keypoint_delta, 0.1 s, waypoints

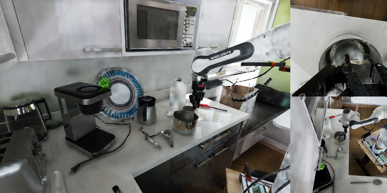R 319 369 793, 3 100 -2, -78 1 -62, 30. Camera 562, 0 36 93, 100 -1 0

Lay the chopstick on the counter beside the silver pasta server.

R502503499497501504488500501
